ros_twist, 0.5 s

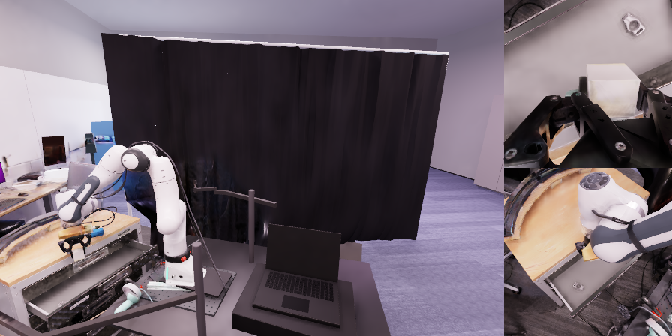R 481 165 15, -4 1 -100, 52 85 -1, 46. Camera -738 932 755, 31 -92 -24, -95 -32 0

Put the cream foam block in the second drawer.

twist: {linear: {x: -0.025, y: -0.008, z: -0.139}, angular: {x: 0.01, y: -0.01, z: 0.19}}
gripper: {position: 0.005}
